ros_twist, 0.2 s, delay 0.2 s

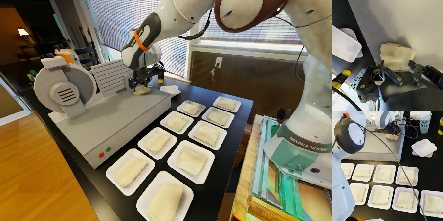R 770 29 119, 23 -5 -97, 19 98 0, 83. Camera 198 494 473, 50 -63 -59, -80 -60 -4

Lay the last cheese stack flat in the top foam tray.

twist: {linear: {x: 0.000, y: 0.000, z: 0.000}, angular: {x: 0.00, y: 0.00, z: 0.00}}
gripper: {position: 0.088}
